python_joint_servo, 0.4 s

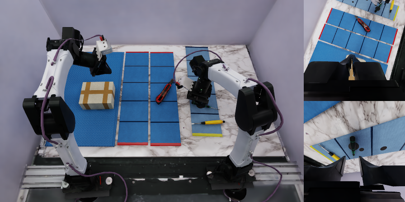R joints 16 111 84 -61 1 -53, 340 -239 64, 1 1 -100, 93 -38 1, 45. L joints 0 113 111 -66 52 63, 434 201 215, 23 -78 -59, -96 -28 1, 0. Camera -94 40 851, 49 -3 -87, -6 -100 0
right.servo_j([0.273, 1.931, 1.467, -1.070, 0.009, -0.918])
right.gripper.move(0.045)
left.servo_j([0.007, 1.979, 1.943, -1.152, 0.907, 1.098])
left.gripper.move(0.000)

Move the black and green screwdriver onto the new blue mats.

right.servo_j([0.268, 1.995, 1.429, -0.989, 0.009, -0.925])
right.gripper.move(0.044)
